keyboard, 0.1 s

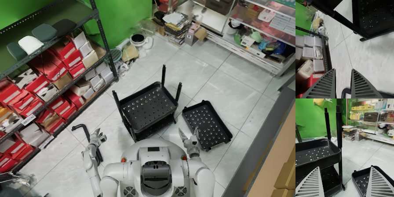R 274 1257 484, -1 38 93, 100 0 1, 119. L -455 1427 535, -5 66 75, 35 71 -61, 37. Camera 1786, -2 85 52, 100 3 0

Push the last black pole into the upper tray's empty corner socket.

L> a8 f14 s5 k1 q5 l4
